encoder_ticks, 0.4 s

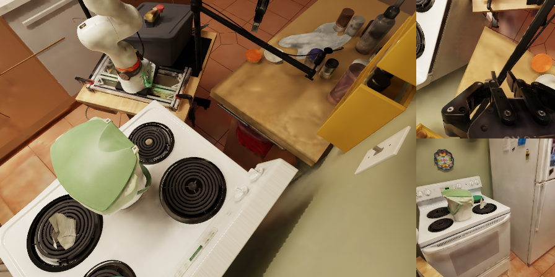R joints 51 11 59 -90 -22 87 21, 554 74 285, -10 -23 -97, 0 97 -23, 26. Camera 572 -672 826, -11 44 -89, 97 26 1
2632,2176,2715,1019,1794,3034,2291,26

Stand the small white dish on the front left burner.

2695,2233,2706,1079,1738,2987,2338,25
